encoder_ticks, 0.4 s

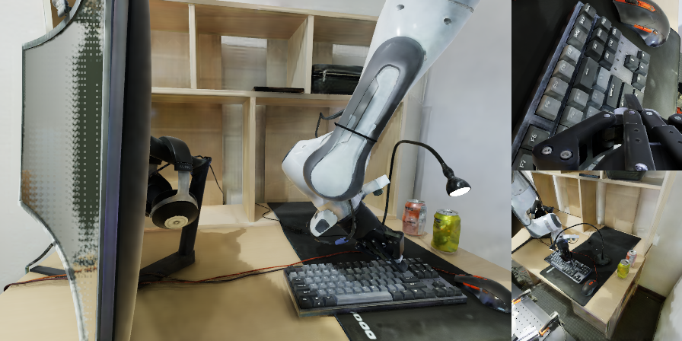R joints 17 32 1 -117 -37 111 -70, 464 16 67, -25 -68 -69, -84 -20 50, 0. Camera 23 414 351, 97 -16 -15, -16 -99 1
2246,2415,2060,717,1626,3310,1248,0

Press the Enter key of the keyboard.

2223,2396,2046,689,1607,3345,1219,0
